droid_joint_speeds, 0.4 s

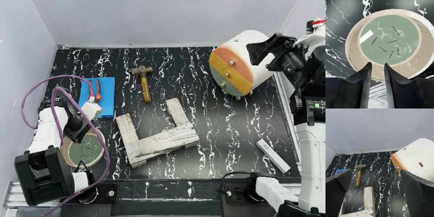R joints -5 59 77 -22 -19 20, 329 -260 442, 97 25 -5, 21 -92 -34, 91. L joints 14 74 49 -58 7 54, 198 362 82, 16 -9 -98, -62 -78 -3, 23. Camera -172 33 944, 50 0 -86, 1 -100 0

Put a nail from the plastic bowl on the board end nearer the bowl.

[0.00, 0.00, 0.00, 0.00, 0.00, 0.00, 0.01, 0.00, 0.23, -0.19, 0.24, 0.05, 0.89, 0.76]
